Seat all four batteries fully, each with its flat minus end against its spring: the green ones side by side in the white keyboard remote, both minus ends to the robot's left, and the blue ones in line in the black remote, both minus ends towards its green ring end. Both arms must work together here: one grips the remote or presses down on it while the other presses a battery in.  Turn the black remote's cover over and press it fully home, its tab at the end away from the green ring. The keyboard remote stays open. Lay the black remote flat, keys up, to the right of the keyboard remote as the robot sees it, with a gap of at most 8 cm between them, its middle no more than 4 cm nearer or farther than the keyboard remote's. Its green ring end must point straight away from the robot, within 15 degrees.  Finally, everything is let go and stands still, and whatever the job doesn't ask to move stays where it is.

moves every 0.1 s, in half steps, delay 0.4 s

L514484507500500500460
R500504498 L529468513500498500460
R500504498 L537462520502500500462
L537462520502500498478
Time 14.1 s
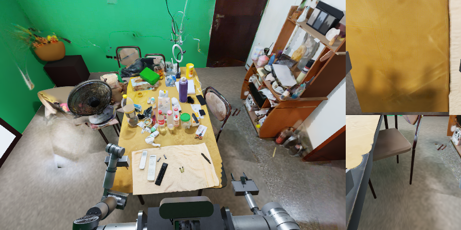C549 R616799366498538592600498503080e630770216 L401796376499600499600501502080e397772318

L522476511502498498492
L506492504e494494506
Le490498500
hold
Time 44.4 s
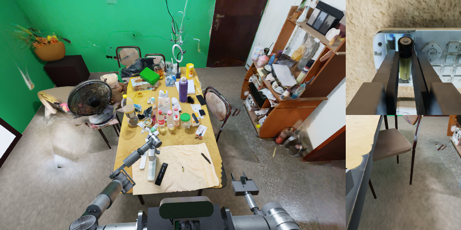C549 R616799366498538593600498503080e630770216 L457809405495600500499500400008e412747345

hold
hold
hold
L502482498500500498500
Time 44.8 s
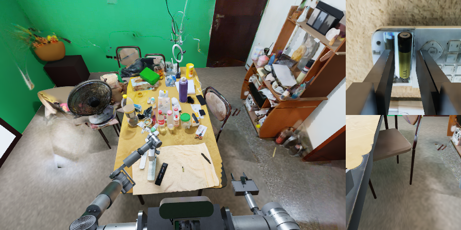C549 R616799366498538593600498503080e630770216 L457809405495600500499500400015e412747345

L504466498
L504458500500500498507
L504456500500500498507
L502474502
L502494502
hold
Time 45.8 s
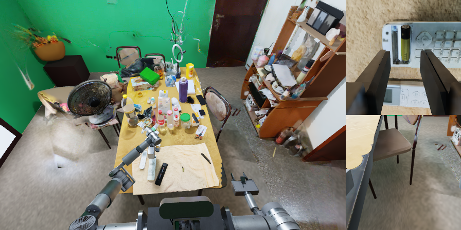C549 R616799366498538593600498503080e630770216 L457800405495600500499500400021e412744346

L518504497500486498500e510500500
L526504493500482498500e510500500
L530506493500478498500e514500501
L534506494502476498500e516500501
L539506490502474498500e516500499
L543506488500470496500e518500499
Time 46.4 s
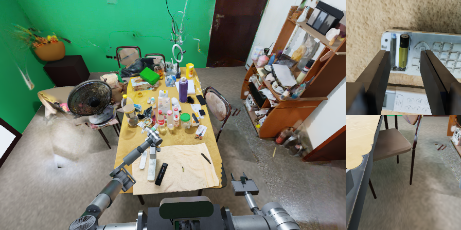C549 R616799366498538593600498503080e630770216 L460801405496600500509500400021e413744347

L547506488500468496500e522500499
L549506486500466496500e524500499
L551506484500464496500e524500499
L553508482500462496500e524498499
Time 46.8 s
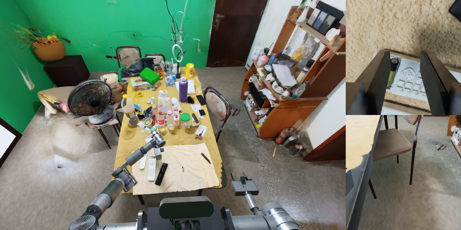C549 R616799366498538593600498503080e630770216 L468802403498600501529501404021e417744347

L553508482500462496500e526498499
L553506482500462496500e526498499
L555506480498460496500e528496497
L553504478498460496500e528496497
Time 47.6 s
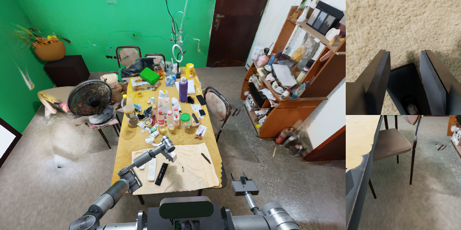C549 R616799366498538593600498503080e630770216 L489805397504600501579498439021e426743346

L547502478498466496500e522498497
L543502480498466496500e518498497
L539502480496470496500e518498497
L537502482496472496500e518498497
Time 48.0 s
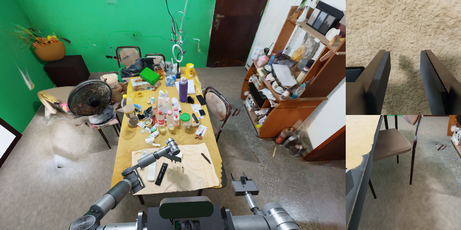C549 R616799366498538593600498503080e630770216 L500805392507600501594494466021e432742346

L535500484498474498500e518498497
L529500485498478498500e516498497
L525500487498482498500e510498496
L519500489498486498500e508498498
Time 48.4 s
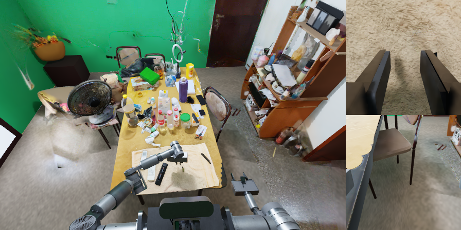C549 R616799366498538593600498503080e630770216 L510806388510599501599490495021e436742345

L512500493498490498500e506500498
L506500496e504500498
L504500498e502500500
hold
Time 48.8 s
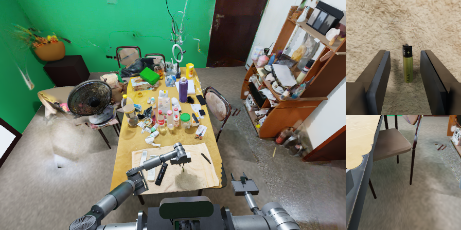C549 R616799366498538593600498503080e630770216 L515806386511599502599489509021e439741344

hold
hold
hold
L498518502e500506496
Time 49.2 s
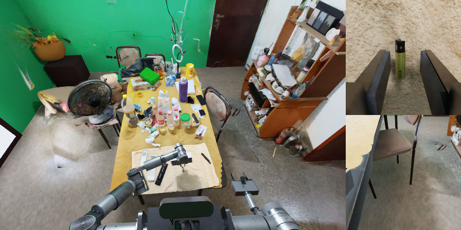C549 R616799366498538593600498503080e630770216 L517806385512599501599488512021e440742344

L496550506e500518490
L494556504500498502500e501520488
L494530498e500510494
L498508498
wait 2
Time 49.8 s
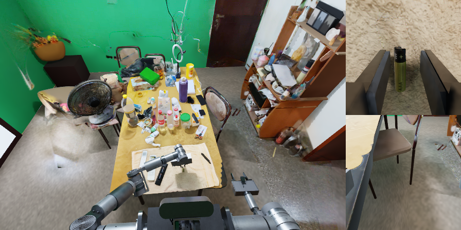C549 R616799366498538593600498503080e630770216 L516814385511599501599489513021e440743343

hold
L500500500500500500478
L500500500500500500478
L500500500500500500491
L500500500500500500491
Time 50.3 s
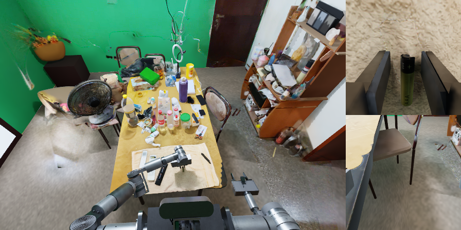C549 R616799366498538593600498503080e630770216 L516814385511599501599489513021e440744343

L500500500500500500491
L500468500
L502436498
L502424502e510488502
L502424502e514488501
L506458498
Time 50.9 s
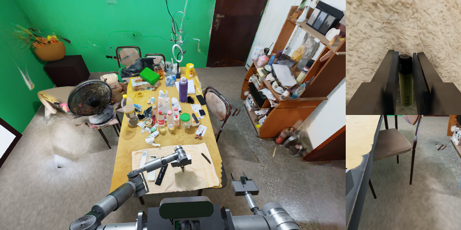C549 R616799366498538593600498503080e630770216 L516813385511599501599489513009e440744343

L504488502
hold
hold
Le500500500
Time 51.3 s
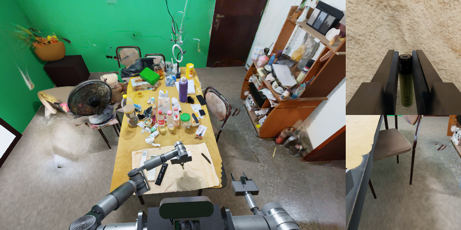C549 R616799366498538593600498503080e630770216 L516800385510599502599489513009e441741344

L496502500498504498491e496500500
L490506502498508498491e490502502
L486506505498510498491e488504501
L482508507498514498491e484506501
L478510507498516496491e478506503
L474510509498518494491e474508503
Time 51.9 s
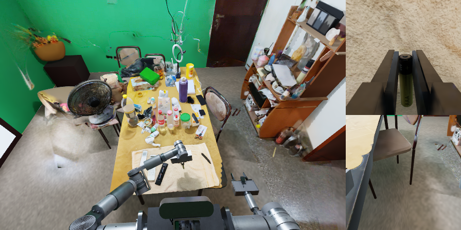C549 R616799366498538593600498503080e630770216 L516799385512599501599488510009e441741344

L467512511498522494491e470510503
L465514510498524494491e468510503
L463512512498526492491e466510502
L459512514498528490491e462510502
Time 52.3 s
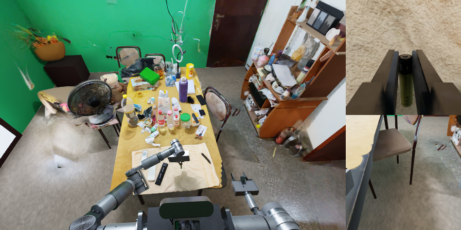C549 R616799366498538593600498503080e630770216 L512800386514599498599486498009e437742344

L457512516500528490491e458510500
L453510518502528490491e456510500
L451508518505530488491e452512498
L449508518505532486491e450512498
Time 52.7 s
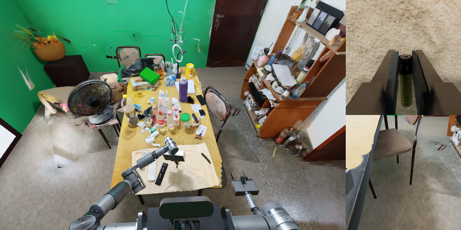C549 R616799366498538593600498503080e630770216 L505803388519598493595479478009e430744345

L447506518507532486491e450510496
L447504520509530486491e448510496
L445504520509530484491e448508494
L443502521511530484491e448508494
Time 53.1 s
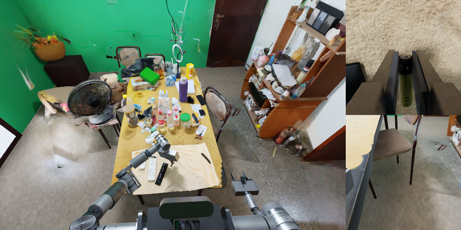C549 R616799366498538593600498503080e630770216 L496805391526596489585472455009e421746345

L443498521513530485491e448506492
L445496520515530485491e450504492
L443496521517528487491e450504490
L443494521519528487491e452502490
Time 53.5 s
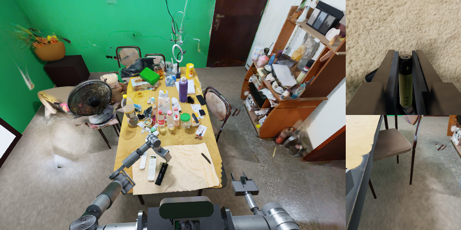C549 R616799366498538593600498503080e630770216 L485805395535593488566466433009e410748344

L445490520519526487492e452502490
L445490520519524489492e455500488
L447490520519524489492e458500488
L449488518518522491492e460498488
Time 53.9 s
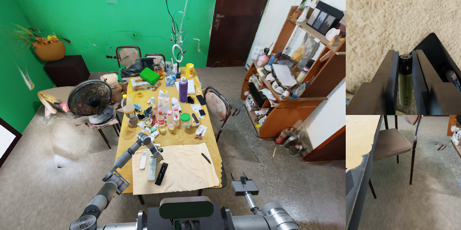C549 R616799366498538593600498503080e630770216 L474804399543590489543469415009e400749342

L451488516518520491492e462498488
L455488514518518493492e464498488
L459488514516516495492e470498491
L463490512514516495492e474498491
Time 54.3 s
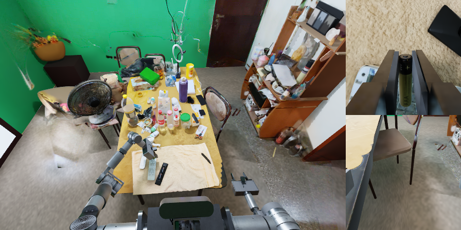C549 R616799366498538593600498503080e630770216 L464801403549587493522480405009e391749339

L467490511514512495492e476498491
L472490509512510497492e478498491
L478494507508508496492e484498495
L484496505506506498492e488498495
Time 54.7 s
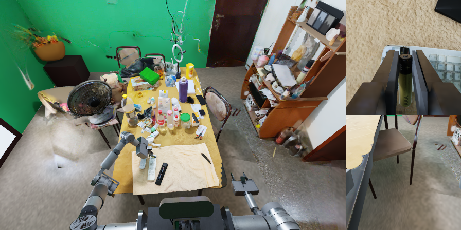C549 R616799366498538593600498503080e630770216 L455798406554584496506492400009e384749337

L490498502e492500498
Le496500498
hold
hold
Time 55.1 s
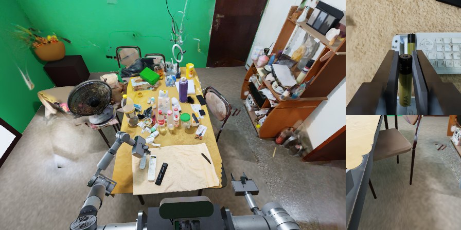C549 R616799366498538593600498503080e630770216 L450797408556583499498500400009e380749336

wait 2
L524516501e514508501
L566548501e544522504
L576554497e550524504
L542528494e528512501
L512506497
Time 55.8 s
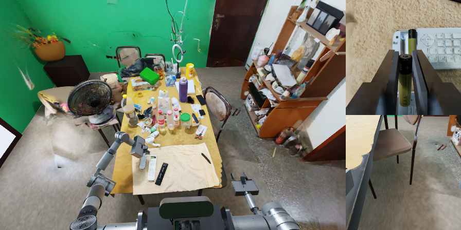C549 R616799366498538593600498503080e630770216 L450797408556583499498501400009e380749336

hold
hold
hold
L498504500e498502498
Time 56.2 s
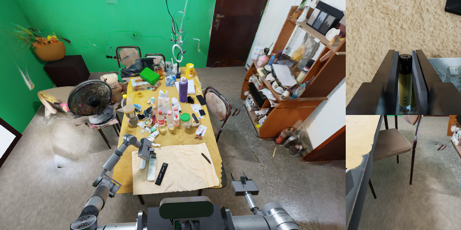C549 R616799366498538593600498503080e630770216 L461805408556583499497500400009e387752336

L494512500500500498492e496504496
L492514500e496504496
L494508500e498502498
hold
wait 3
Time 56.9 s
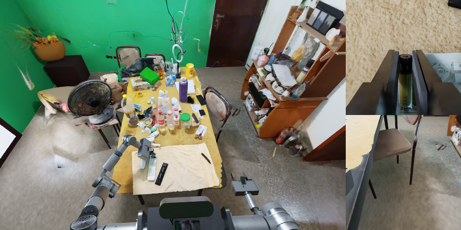C549 R616799366498538593600498503080e630770216 L460806408557582499497501400009e386752336

L502500500500500500514
L500502500500500500506
hold
hold
hold
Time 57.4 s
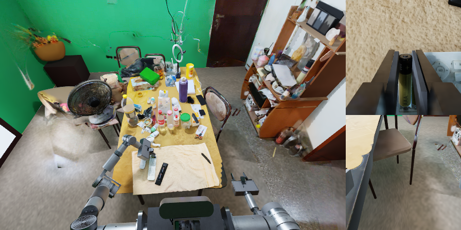C549 R616799366498538593600498503080e630770216 L460806408557582499497501400013e386752336

hold
hold
L500480500
L500462502
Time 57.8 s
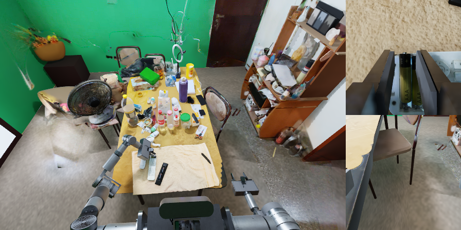C549 R616799366498538593600498503080e630770216 L460807408557582499497501400015e386752336

L500456504502500500485
L500456502502500500485
L500474502
L498494502
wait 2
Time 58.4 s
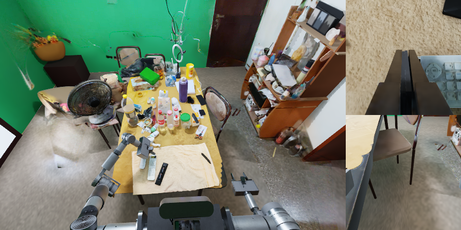C549 R616799366498538593600498503080e630770216 L460800408557582499497501400000e385751337

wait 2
R484484501500500500460
R470466501500500500460
R466458502502500500460
R464460502502500500460
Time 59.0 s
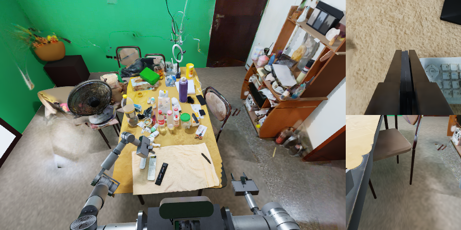C549 R616799366498538593600498503080e630771216 L460798409557582500497502400000e385750337

R478476501500500500472e462508502
R494492502500502502492e480504501
hold
hold
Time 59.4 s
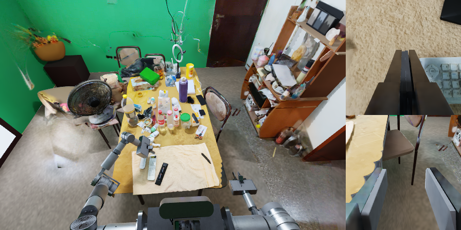C549 R610793366498538592600497504018e625772216 L460798409557582500497502400000e385750337

hold
hold
R488506503500498502500e500504506
R453522516498494508500e487518521
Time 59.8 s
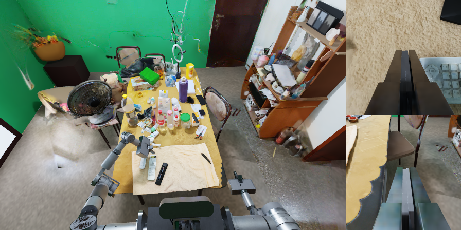C549 R608791366498538592600498503000e620773217 L460798409557582500497502400000e385750337

R402542534493490518500e468536549
R346550549491482526500e453552574
R291544559491472528500e439558599
R243530560491464526500e428558621
R205506551491456522500e422550639
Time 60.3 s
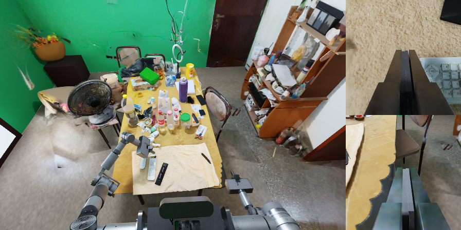C549 R601795368494540591600502506000e618776221 L460798409557582500497502400000e385750337

R184482528495448516500e419538648
R184464504500442506500e421522655
R203458478504440494500e423506657
R238460458511442486500e427492649
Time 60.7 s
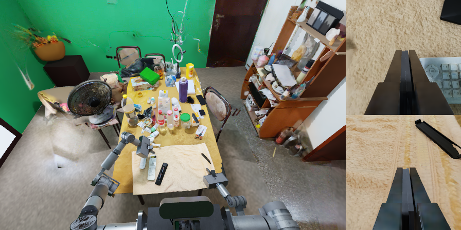C549 R546806379461545580592524531000e603787245 L460798409557582500497502400000e385750337

R286472448513448479500e436478635
R336486451515458475500e443472618
R382494463517466475500e454470596
R423502474513476479500e467474571
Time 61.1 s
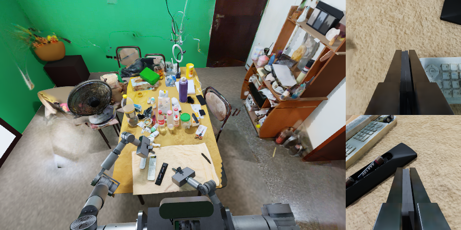C549 R490802376435546560574523563000e590790271 L460798409557582500497502400000e385750337

R458500488509488488500e480482541
R484498497504496496500e493494516
hold
hold
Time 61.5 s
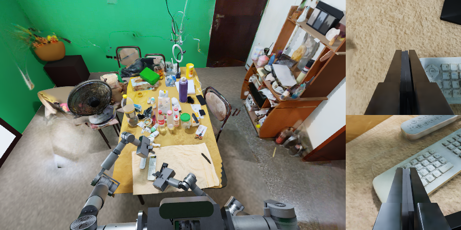C549 R457801365429555543553503585000e579785294 L460798409557582500497502400000e385750337

hold
hold
R500514500e504502498
R500542498e510506492
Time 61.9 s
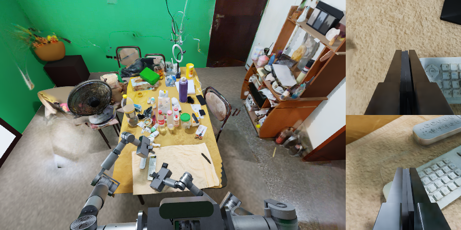C549 R454801365429556543552500586000e577784298 L460798409557582500497502400000e385750337

R504550496e512508491
R504528498e508504494
R502508500
hold
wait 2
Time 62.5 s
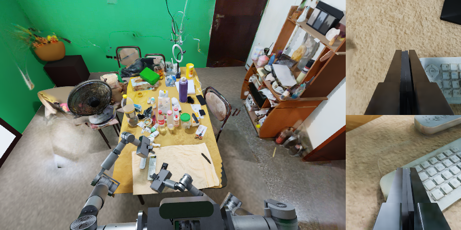C549 R454807364429555543552500585000e578785297 L460798409557582500497502400000e385750337

R500502500
R500504500
R500504500
R500506500e509498518
R500506500e511498521
R502504504
R500504502
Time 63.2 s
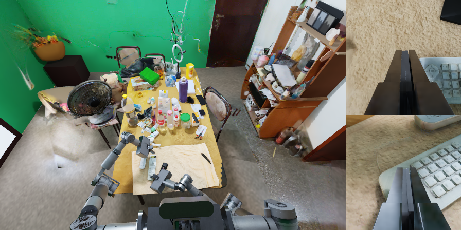C549 R454808364429555543552500585000e579785297 L460798409557582500497502400000e385750337

R500506500
R500500500
R500500500
hold
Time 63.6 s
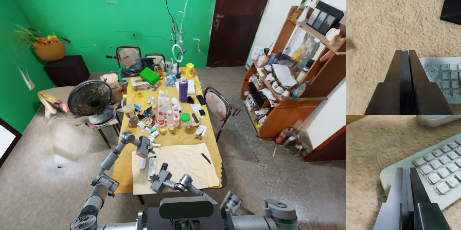C549 R454809364429555543552500586000e580785299 L460798409557582500497502400000e385750337

hold
R500502500
R500504500
R500506500
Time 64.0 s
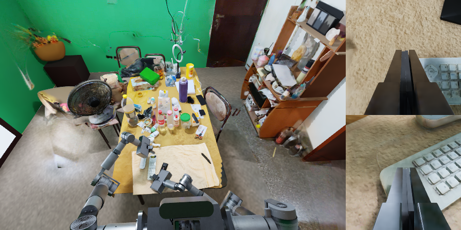C549 R454809364429555543552500586000e580784299 L460798409557582500497502400000e385750337

R500506500
R500504500e507498514
Re507498514
hold
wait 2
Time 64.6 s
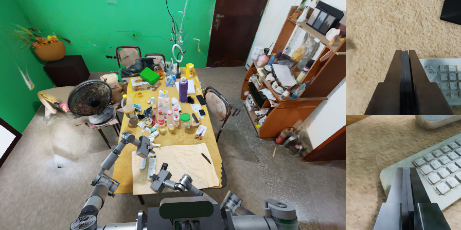C549 R454809365428555543552501585000e580784300 L460798409557582500497502400000e385750337

L502508496498502508500e512498507
L503526486495504528500e539494520
L503534482494504548500e569488529
L499524488497504560500e588482536
L496498498503500562500e595476534
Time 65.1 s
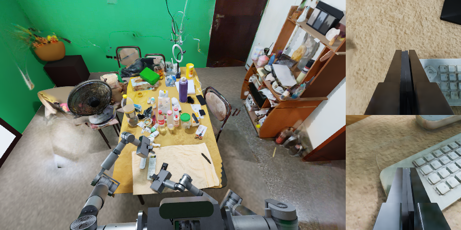C549 R454809365428555543552500586000e581784301 L459798408556583499497501400000e386749338

L500478506508496552500e585476526
L506476506507498532500e557482517
L508488502504500510500e524492507
L506496500
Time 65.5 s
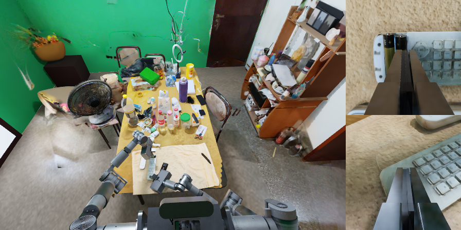C549 R454809365428555543552500586000e581784301 L455804405514599496498497400000e400747343

hold
hold
hold
hold
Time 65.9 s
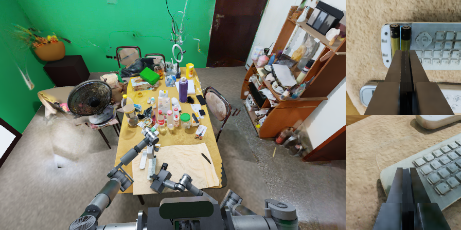C549 R454809365428555543552500586000e581784301 L456801406500600500499500400000e409744346

hold
L506516502e508502500
L520542505e520508497
L520546503e522508495
L512524499e514504499
L504506498
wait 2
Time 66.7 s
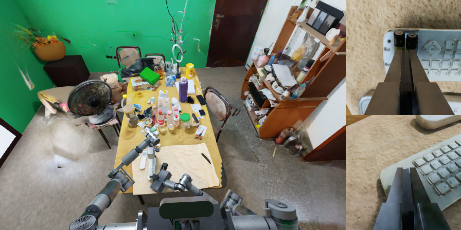C549 R454809365428555543552500586000e581784301 L458806407500600500500500400000e410745346

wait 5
L500504500
L500508502
L496506502
L492502500
L490502500
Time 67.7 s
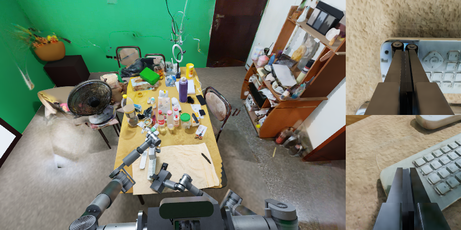C549 R454809365428555543552500586000e581784301 L459808407500600500500500400000e412746345

L492502502
L494502500
L494504498
L494504498
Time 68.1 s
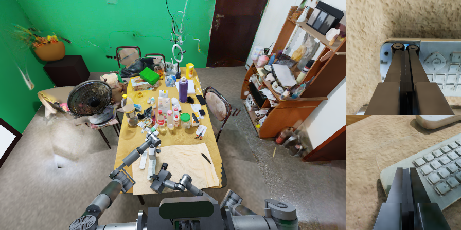C549 R454809365428555543552500586000e581784301 L459809407500600500500500400000e412746345

L494504498e490494504
L496504500e492494504
L496504502
L498504502
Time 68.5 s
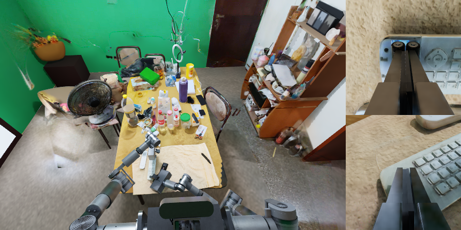C549 R454809365428555543552500586000e581784301 L458809407500600500499500400000e410746345

L500504502
L500504500
hold
L500504500
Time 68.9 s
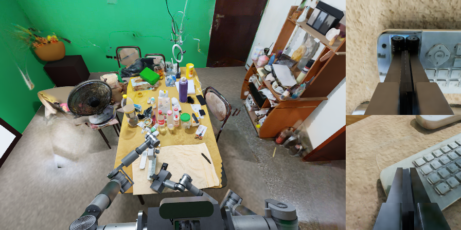C549 R454809365428555543552500586000e581784301 L457810407500600500500500400000e409746345

L500506500
L498506500
L500504500
L500504500
